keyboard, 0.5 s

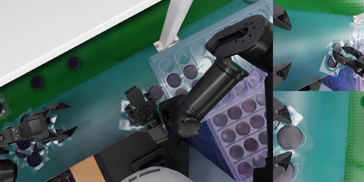R -3 782 13, -23 91 35, 83 0 56, 69. L -253 707 -54, 60 77 21, 32 0 -95, 74. Camera 794, -1 100 7, 100 1 0

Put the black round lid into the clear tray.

R> d2 r27 x18
